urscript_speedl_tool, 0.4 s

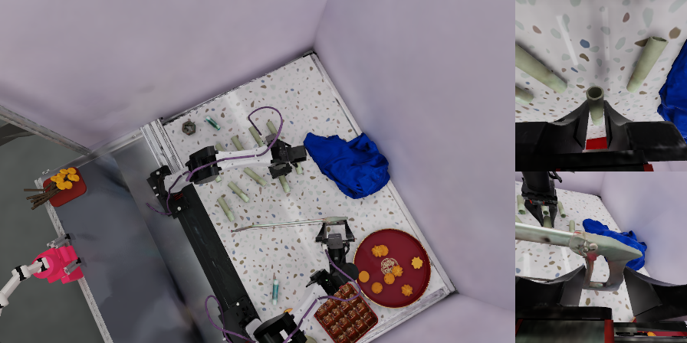R 276 1258 22, -4 12 99, 94 -33 7, 70. L 92 1369 212, 3 100 4, 93 -4 38, 25. Camera 1434, 0 99 16, 100 0 0

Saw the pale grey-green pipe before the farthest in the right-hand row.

speedl(in_tool([0.000, 0.000, 0.000, 0.00, 0.00, 0.00]), a=5) # right
rq_move(169) # right
speedl(in_tool([0.112, 0.013, 0.041, 0.05, 0.01, -0.22]), a=5) # left
rq_move(255) # left
